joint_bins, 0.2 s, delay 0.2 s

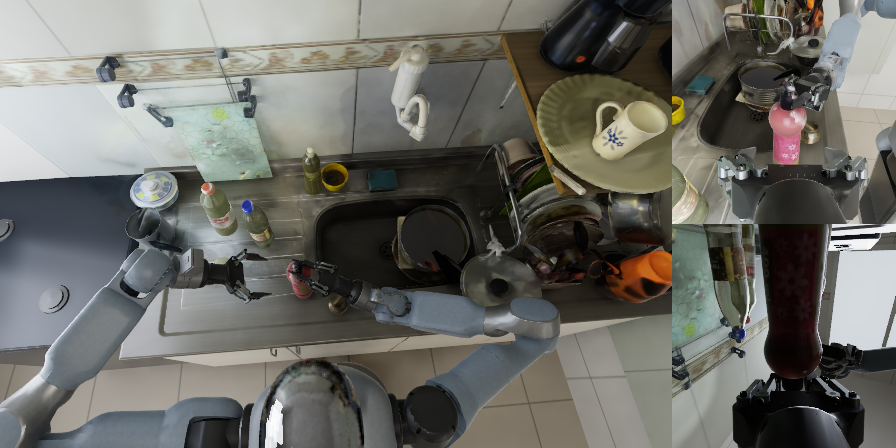R joints -170 -31 104 124 -123 -42 -4, 367 61 391, 34 87 35, -93 37 0, 29. L joints 75 12 -54 -119 -71 25 57, 351 132 365, 9 -76 -64, -99 -12 0, 95. Camera 70 -37 1266, 43 -2 -90, -7 -100 -1

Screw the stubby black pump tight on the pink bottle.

128 129 129 129 128 130 128 169 128 128 128 128 128 128 128 238
